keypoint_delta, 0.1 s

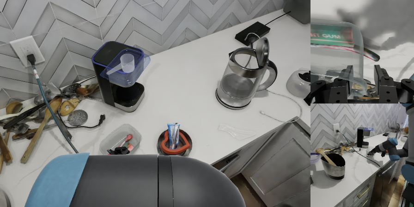R -168 761 314, -45 68 58, -70 14 -70, 28. Camera 819, 1 81 58, 100 -1 0

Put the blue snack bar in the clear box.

R501488498503499504497500497
